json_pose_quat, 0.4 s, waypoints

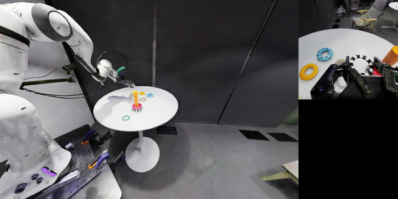R 642 212 202, 57 -64 -51, -74 -67 0, 59. Camera 192 -485 498, 61 63 -49, 72 -70 -1
{"arm": {"position": [0.642, 0.212, 0.202], "rotation": [0.201, 0.794, -0.354, 0.451], "gripper": 0.059}}

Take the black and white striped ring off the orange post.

{"arm": {"position": [0.651, 0.230, 0.073], "rotation": [0.210, 0.786, -0.365, 0.453], "gripper": 0.044}}
